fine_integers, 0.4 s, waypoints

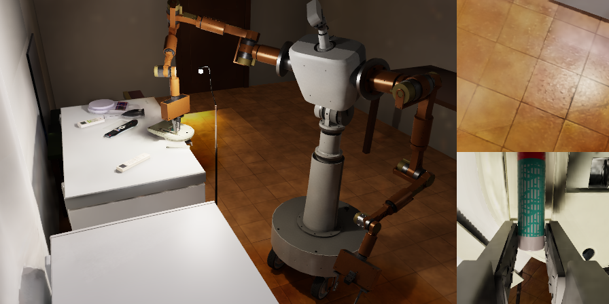R 558 -530 71, 0 -1 -100, -98 -19 0, 13. L 528 457 -315, 49 -1 -87, 0 -100 1, 84. Base. Head -53 46. Camera 1598 947 850, -61 -65 -45, -73 68 0
55821,-52965,7114,24199,-19966,135,1263,52756,45743,-31518,30320,3,7909,8400,0,0,0,-9274,7984

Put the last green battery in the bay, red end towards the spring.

56043,-52951,5519,24156,-20063,-22,0,52731,45746,-31533,30311,7,7921,8400,0,0,3,-9259,7982
